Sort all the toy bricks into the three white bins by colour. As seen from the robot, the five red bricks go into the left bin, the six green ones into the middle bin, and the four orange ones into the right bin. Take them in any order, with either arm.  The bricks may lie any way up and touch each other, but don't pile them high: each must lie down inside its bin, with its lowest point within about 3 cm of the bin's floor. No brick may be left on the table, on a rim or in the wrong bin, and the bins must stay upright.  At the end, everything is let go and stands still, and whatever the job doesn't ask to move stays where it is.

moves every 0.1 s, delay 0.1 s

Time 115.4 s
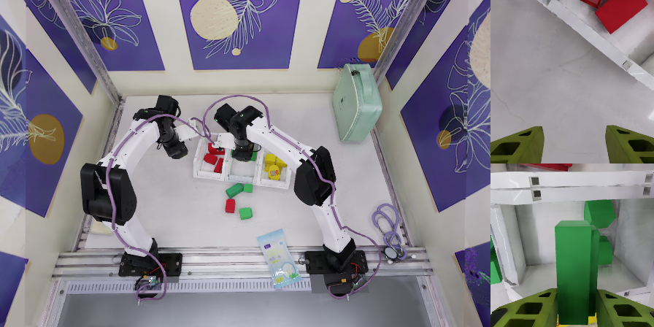C560 R499706381502597523516477596023 L439704385505596528548522415040

R505502504503498495490
R504502503502498496490
R503502502501499497490
R502502501
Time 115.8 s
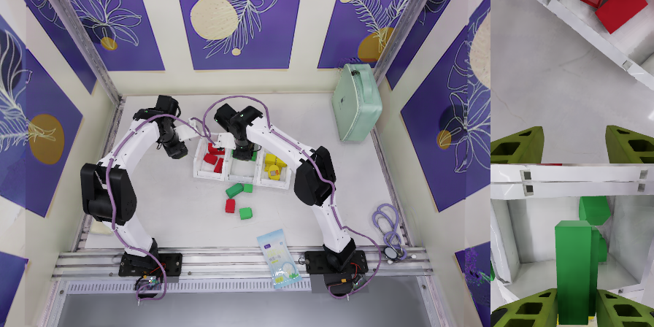C560 R500706382504597525515475596023 L439704385505596528548522415040

R501502500
R500502500
hold
hold
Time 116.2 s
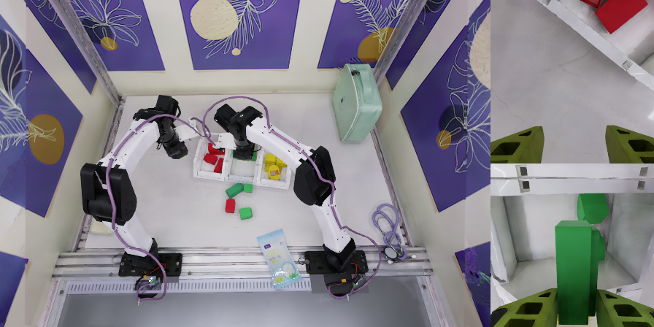C560 R500706382505597526513474596023 L439704385505596528548522415040

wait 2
R500498500
R500498500
R500498499
R494503500502499502490
R488509500503499504490
R492524505503500504490
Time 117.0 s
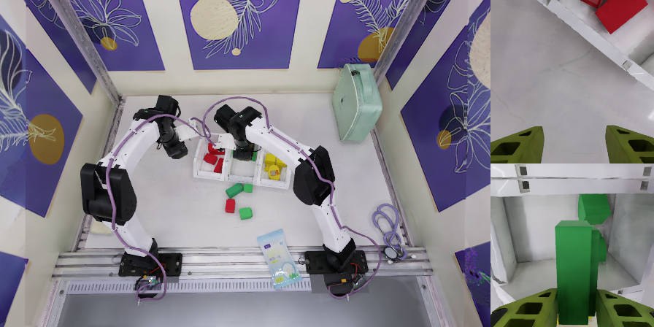C560 R500708382505597526513474596023 L439704385505596528548522415040

R496534508503500503490
R497534507502500503490
R498529507502500503490
R497521505502500502490
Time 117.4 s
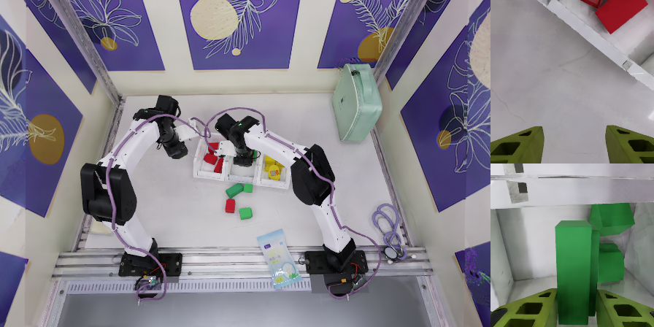C560 R500718382506597525513474596023 L439704385505596528548522415040

R499518502500500501490
R500513502500500501514
R500510502500500500510
R503485495500500501507
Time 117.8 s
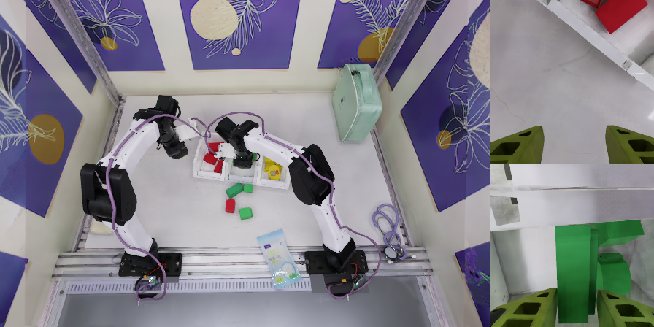C560 R500722383505596526513474596029 L439704385505596528548522415040

R505460489
R505445488501500502500
R504431490502500504500
R521435496503504511500 L507501491498493499514
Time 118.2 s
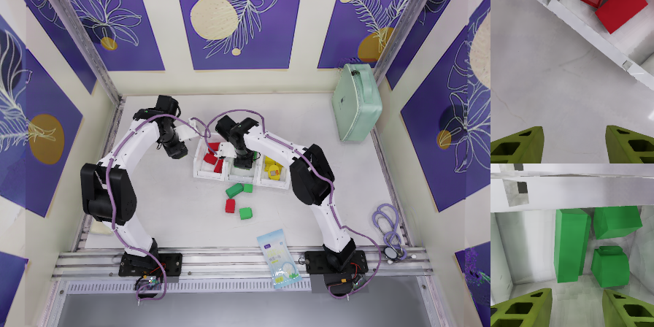C560 R500718382506597525513475596033 L439704385505596528548522415040

R539443499503508515500 L514501481496485498514
R561456496500513517500 L530501461493473496508
R573466500498517518500 L544501443489465494500
R568469501499516518500 L553497430488457493500
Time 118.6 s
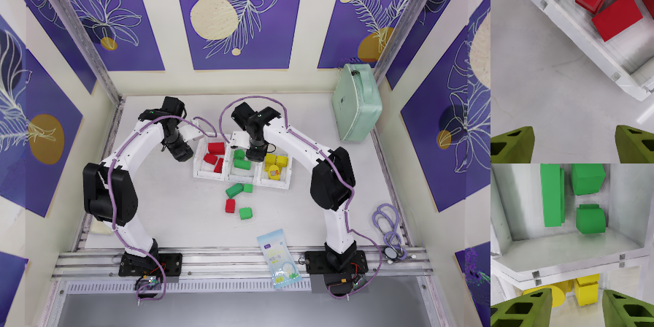C560 R515704381501597525525476594033 L445705382503597525559518422054

R559467500500513517500 L553491427488452492500
R540469499503508514500 L552490429487448493500
R526472498504504511500 L551492431486447494500
R510481494503500508500 L553493436487451494500
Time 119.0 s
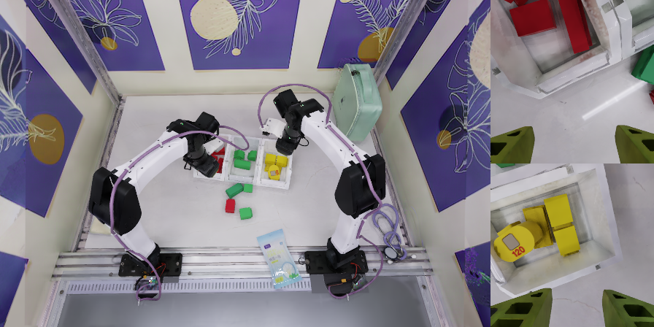C560 R537698384496597525545480587033 L466704362502599514585505447054

R499487493502498506500 L557494441489455494500
R496490492501498505500 L545516454489465497500
R496490493502498505500 L532536464488474500500
R496489493502498505500 L512541478489482503500
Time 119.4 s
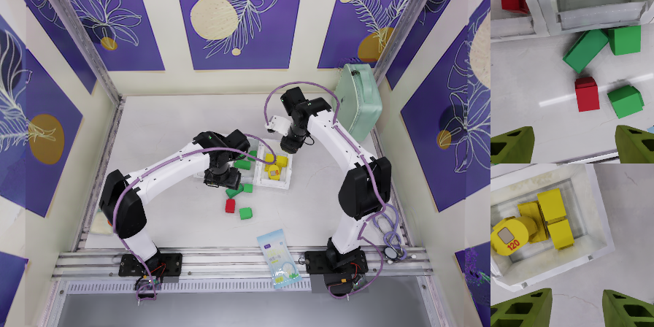C560 R539696384494597525546480587033 L482702347504600509597499475054

R496490493502498505500 L502538486491488503500
R496489495502498504500 L500524491495493501500
R497491497502499503500 L502514493497496499500
R498495499 L502509493497498499500
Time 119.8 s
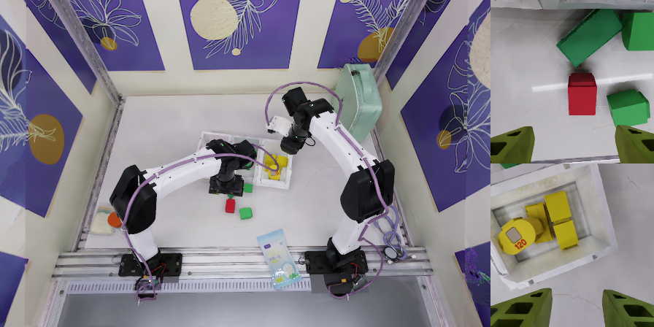C560 R538694382491596526545481587033 L484712343498600501599502489054

L501508493497498499500
L500508492497499500500
L501508492497499500500
L500507493497499500500
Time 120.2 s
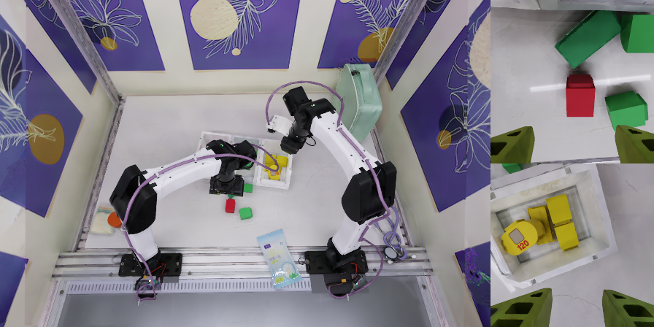C560 R538693382489596526545481587033 L485713343499600501600501490054

L501505495
L501503497
L501501498
hold
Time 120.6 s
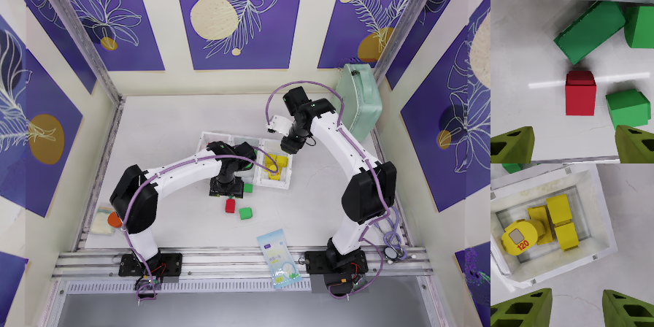C560 R538693382489596526545481587033 L485714342499600499600501492054

hold
hold
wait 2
L504510501501501499500
L509519502503502497500
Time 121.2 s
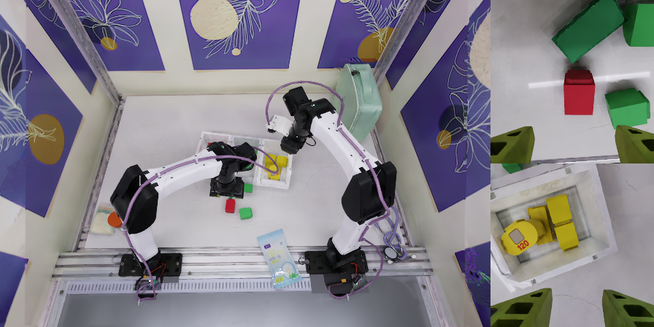C560 R538693382489596526545481587033 L485715341499600499600501491054

L508529500502502498500
L507533499502502498500
L503525501501500499500
L500517502501500500500
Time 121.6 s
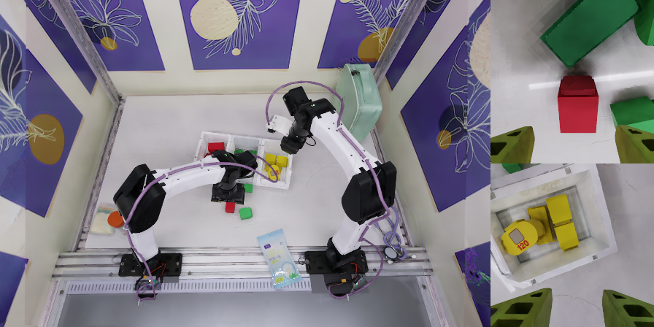C560 R538693382489596526545481587033 L485724339498600498599501489054

L501507504
L501502504
L500500503
L500500503
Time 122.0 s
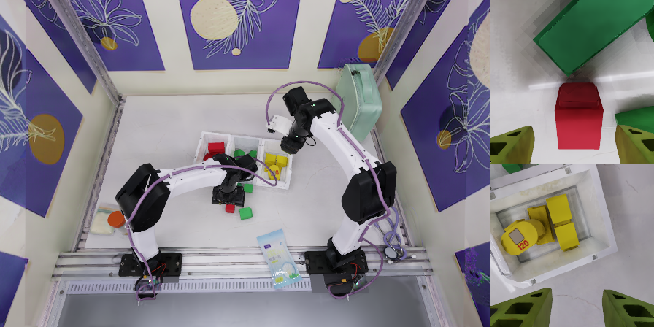C560 R538693382489596526545481587033 L485727339498600498599501489054

L499500503
L499500502
L501507504501499499500
L503514505502499498500
L501517503501500499500
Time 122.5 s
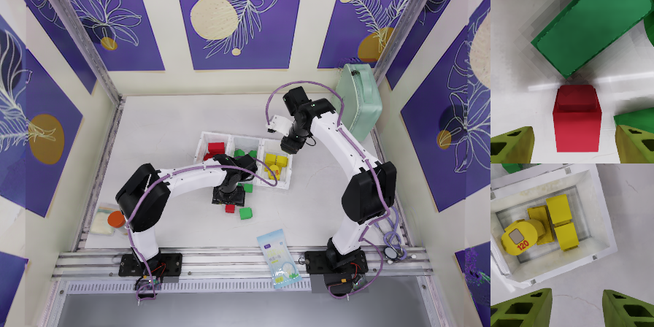C560 R538693382489596526545481587033 L485728340499600499599501489054

L499516501500500500500
L500509502500500500464
L501504503500500500464
L501501503501500499481
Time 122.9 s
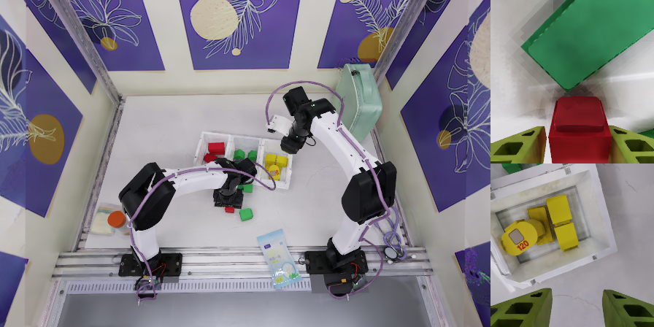C560 R538693382489596526545481587033 L485732339498600498599501489034

L501501502501500499487
L498480499500502500487
L494459496499505501487
L488444506498516499490
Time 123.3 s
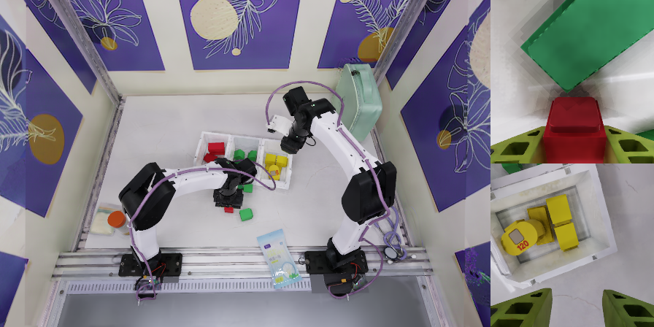C560 R538693382489596526545481587033 L485732339498600498599502489031

L483432516498527496490
L477440526496542494490
L472454528493553494490
L472465524493560494490
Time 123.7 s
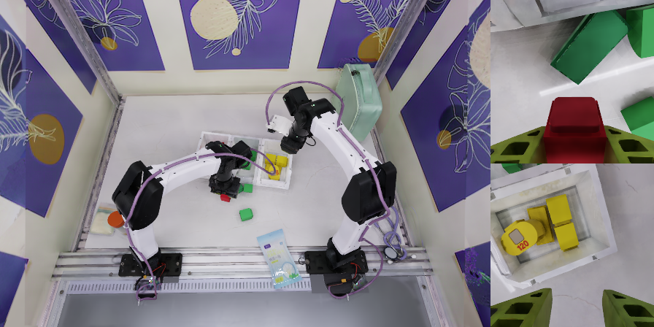C560 R538693382489596526545481587033 L482718347501600497594498467031

L475470520492562493490
L478474517492563492490
L479474516493563491490
L479472515493562489490
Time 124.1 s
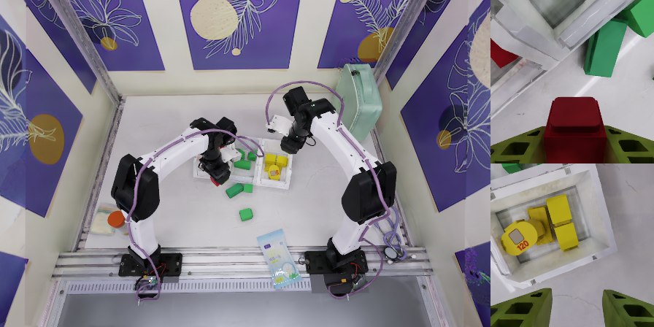C560 R538693382489596526545481587033 L475711358505600492564490423031

L479471514494561488490
L478472519495558487490
L478474522496554487490
L483485523498542489490
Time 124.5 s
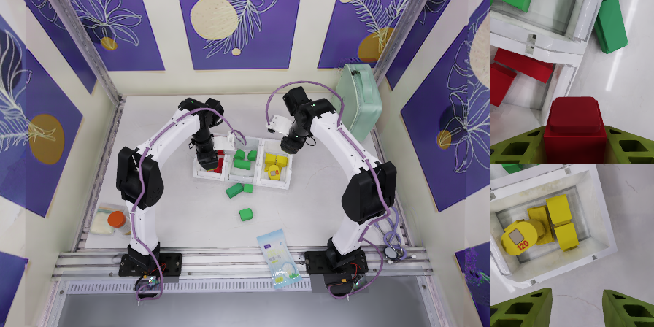C560 R538693382489596526545481587033 L469704370510599488514486402031

L488495521499530491490
L494510509496518494490
L499519503495508497490
L501513498496504497490
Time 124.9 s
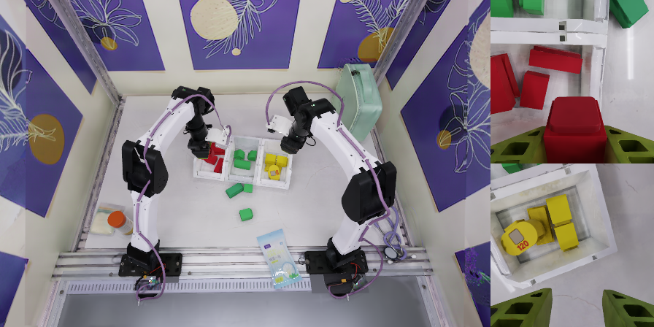C560 R538693382489596526545481587033 L465705379512598486487487402031

L501506497497502497490
L502501498498502497490
L502499498498501497490
L501499498498501497490
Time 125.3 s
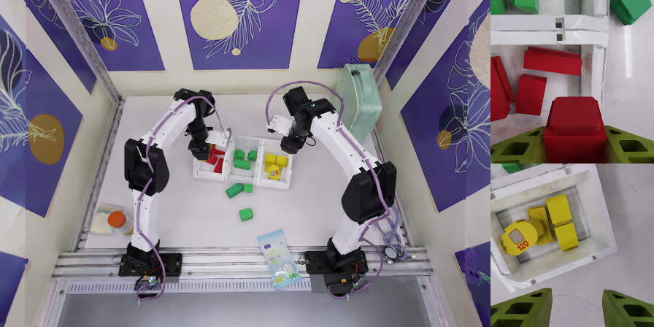C560 R538693382489596526545481587033 L465708379512598484486486402031

L501499498498501497490
L501499498498501498490
hold
hold
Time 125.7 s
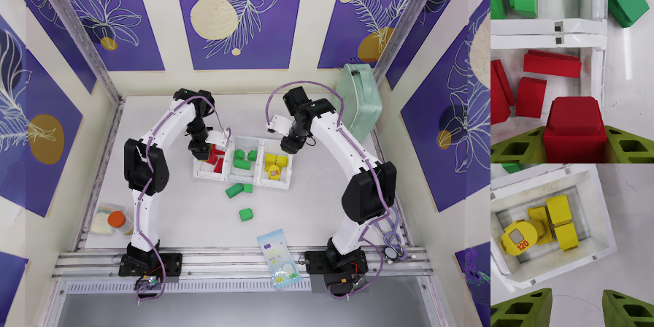C560 R538693382489596526545481587033 L465708379514598483485485402031

L499498499
L499497499
L499497499
L499497498
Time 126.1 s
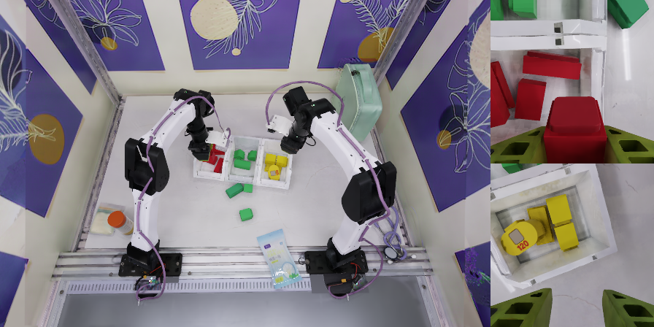C560 R538693382489596526545481587033 L465709379514597482484485402031

L499497498
L499498498
L499499498
hold
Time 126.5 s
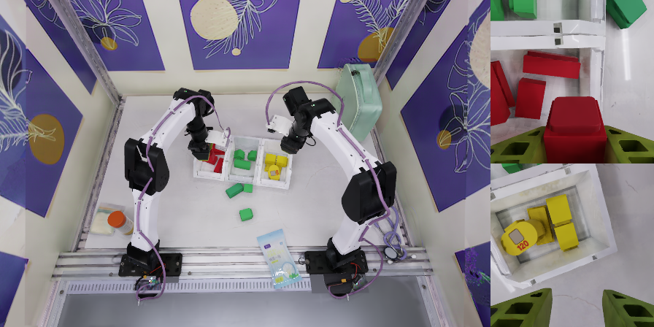C560 R538693382489596526545481587033 L465708379514597482484484402031

hold
hold
R494502491500499498522 L498508507503500499490
R488504482499498497522 L496515514506500498490
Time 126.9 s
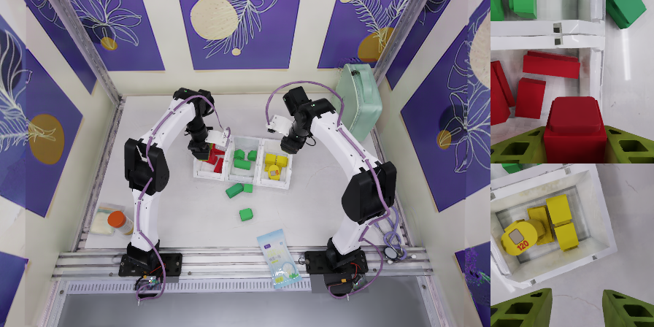C560 R538693382489596526545481587037 L465708379514597482484484402031

R475508461496493494513 L496530517506500498490
R465507444495488492500 L498540519506500498490
R460506432493484491500 L501539517506500498490
R462505426491481490500 L502537515505501498490
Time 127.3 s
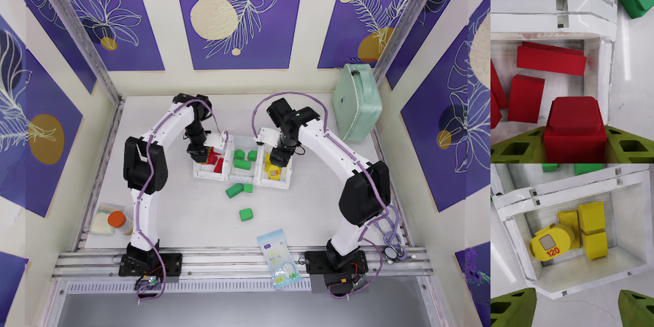C560 R530698375492597521537483591055 L463714379514597481485484402031

R462499427491481492500 L501529509502501499490
R462496429491480494500 L499522504501500500490
R460499431492480495500 L500514503
R457502434492480496500 L500509503
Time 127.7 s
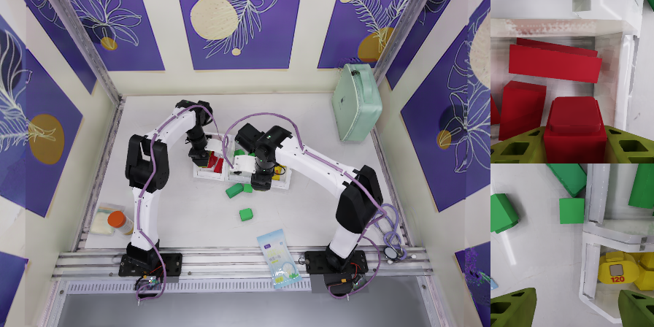C560 R510701351494599512508489599055 L462723380514597480485482403031

R465520449492483495500 L501506505
R475537462491485494500 L501506506
R491539479491491493500 L501506506
R501535488493494494500 L501506506
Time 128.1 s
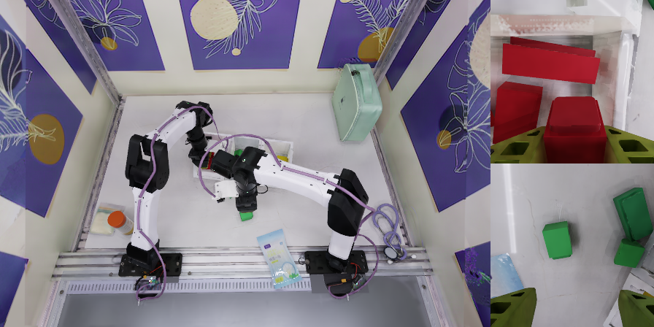C560 R499705336496600506488494599055 L462723379514597480485482403031

R502520493495496496500 L501505505502500499514
R502509494496497498500 L500504504502500499509
R501504495497497499500 L500480496501500500507
R501503494497498499500 L499457488
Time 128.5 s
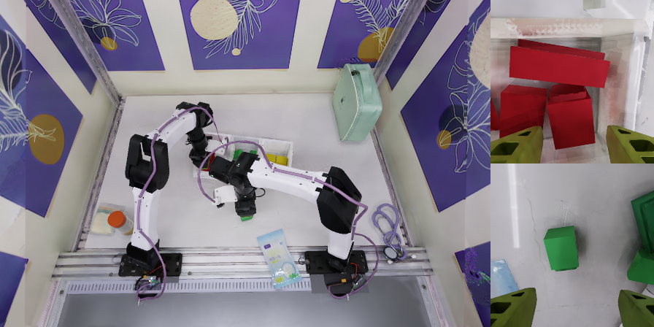C560 R499713335500600503486498599055 L463725381515597482485484402041

R502503494497498499500 L498440488502498501500
R503503494496498498500 L498424491505495501500
R503503494497498498500 L483431490515482503500
R503503495497499498500 L465446485523470505500
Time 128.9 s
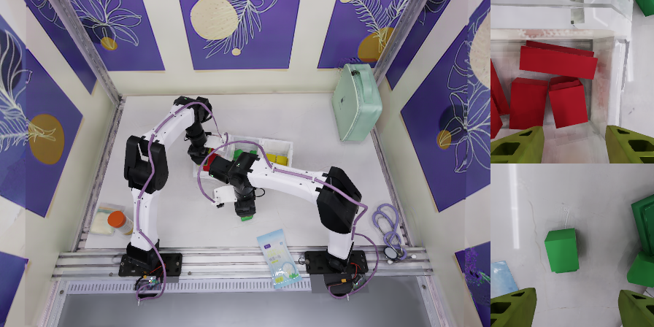C560 R498713335500600502485498599055 L463716381515598484487486402040

R504501496 L448466470525460507500
R504500497 L442478472528455506500
R504500498 L445483474529458504500
R504500498 L447483474528462501500
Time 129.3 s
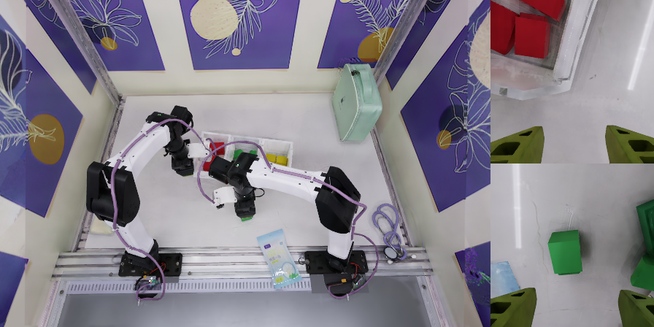C560 R498714334500600500484500599055 L448708365511599504520501402040

R503500499 L459482481523473501500
L469483489518482501500
L484485501513490501500
L491490506509494501500
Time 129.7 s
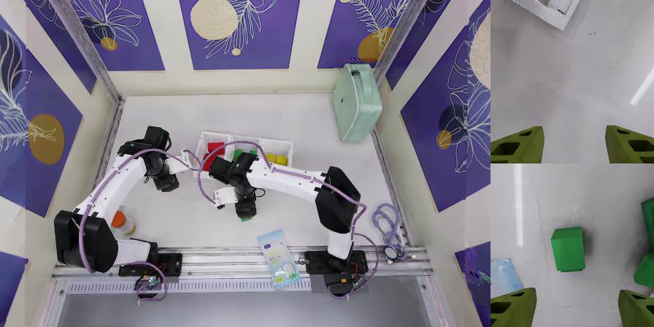C560 R499714333501600499484501599055 L435706354508598521544515412040

L495490508508496502500
L496489509508497502500
L496489508507497502500
L496489508507497502500
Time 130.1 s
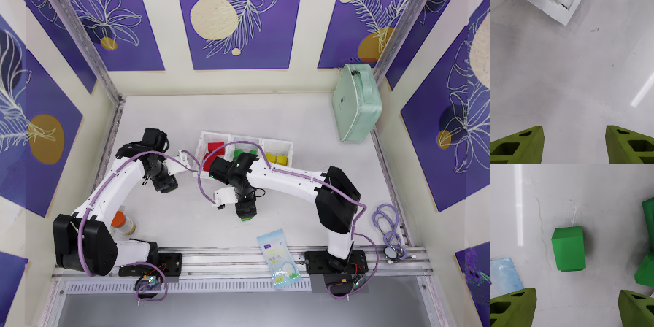C560 R499714333501600499484501599055 L435707354507597522546516413040

L497489506506497501500
L498491505505498501500
L499494504503499500500
L500497503
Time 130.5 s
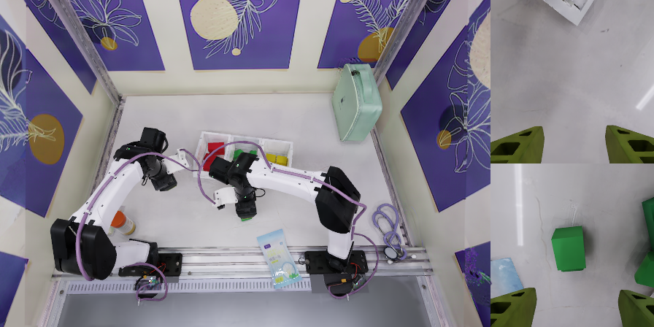C560 R499714333501600499484501599055 L434705355506596527548521415040

L501498502
L501498502
L501498501
L501498501
L500498501
L500498502
L500498502
L500498501
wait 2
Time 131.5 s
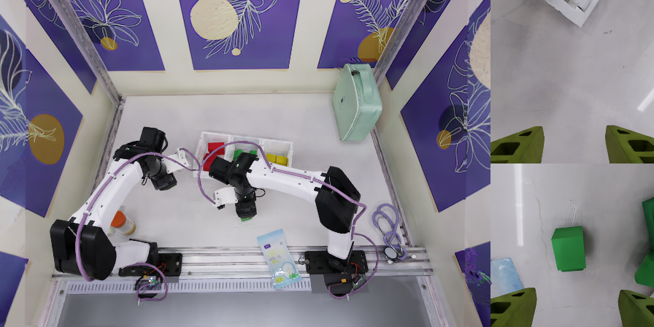C560 R499714333501600499484501599055 L434704356506596528548522415040

hold
R495508499502496502500
R490515499503492504500
R490530497503488504500
R489540496503486504500
R491540497502490503500
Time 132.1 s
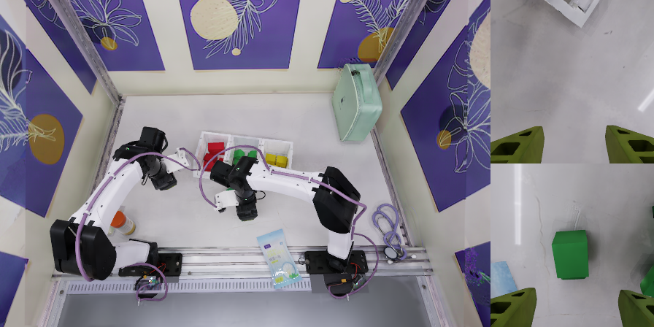C560 R500718333501600499481501598055 L434704356506596528548522415040

R492536499502494503500
R494524501502497503500
R496516502502498503500
R495508502502498502500
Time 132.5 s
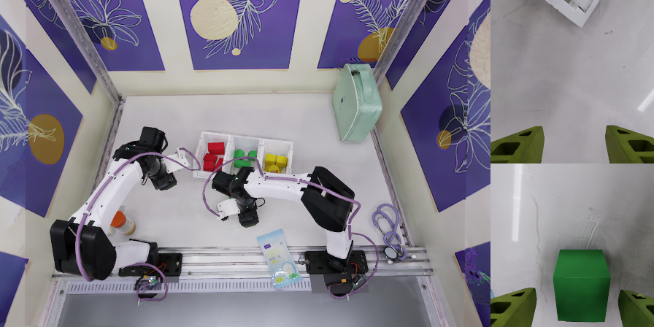C560 R501730331503600498475503597055 L434704356506596528548522415040

R495505502501498502500
R495503501
R495502501501498502500
R495502502501498502500
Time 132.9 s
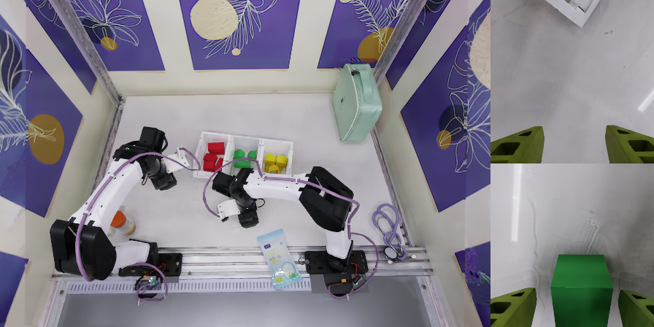C560 R501731331503600498474503597055 L434704356506596528548522415040

R495501502502498502500
R496502501501499502463
R497502501501499501463
R499502500501499501480
